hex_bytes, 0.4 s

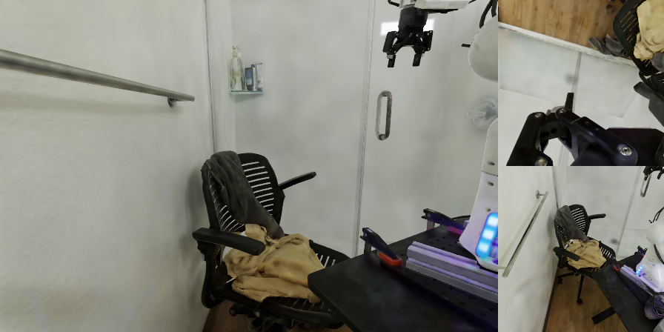R 513 -132 838, 0 98 19, -99 3 -16, 88. Camera 396, -1 21 98, 100 4 0

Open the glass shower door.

38250E8AF8CC52FA67000
